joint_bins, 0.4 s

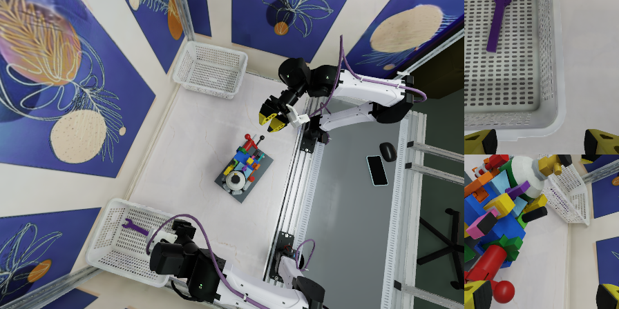R joints 4 59 58 -39 -56 -95, 254 -149 282, 37 85 -37, 59 9 80, 59. L joints 0 96 91 -46 0 -1, 450 304 226, 63 1 -78, 2 -100 1, 52. Camera 293 115 847, 8 -22 -97, -95 -31 -1

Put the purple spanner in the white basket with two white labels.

128 128 128 128 128 128 164 128 128 127 128 129 129 143
